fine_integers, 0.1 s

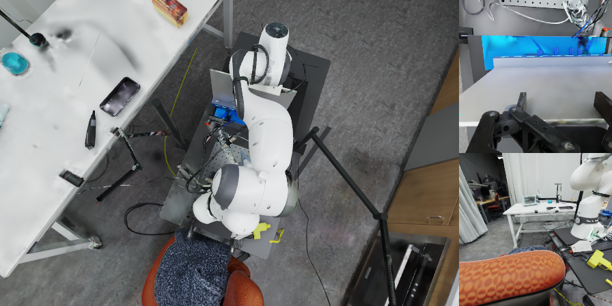R 17 -480 320, 2 2 -100, 100 6 2, 88. Camera -43 61 1273, 9 -23 -97, -94 -34 0
1718,-47984,31988,-21543,-22849,-418,8795

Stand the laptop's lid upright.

1079,-45546,31928,-21424,-22954,24,8789
